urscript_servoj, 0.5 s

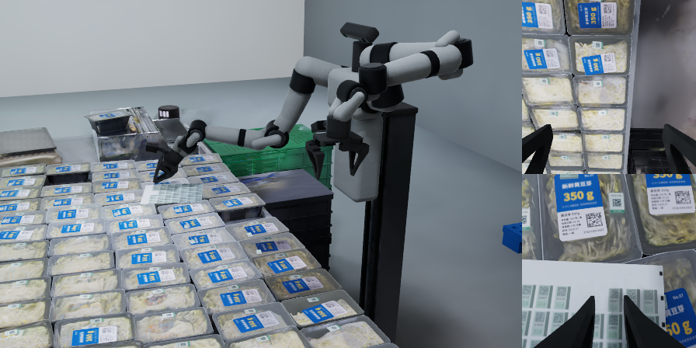R joints -13 12 23 -84 -5 57 -16, 571 -437 104, 62 -18 -77, -24 -97 4, 24. L joints -73 108 -62 -110 8 -8 -81, 297 450 397, 3 0 -100, -100 1 -3, 89. Camera 920 1635 878, -32 -88 -34, -94 34 0
servoj([-0.2339, 0.2026, 0.3963, -1.4676, -0.0877, 0.9977, -0.2877]) # right
rq_move(188) # right
servoj([-1.2821, 1.8887, -1.0809, -1.9252, 0.1391, -0.1357, -1.4144]) # left
rq_move(3) # left

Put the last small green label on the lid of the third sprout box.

servoj([-0.2295, 0.1944, 0.4106, -1.4651, -0.0938, 0.9939, -0.2788]) # right
rq_move(184) # right
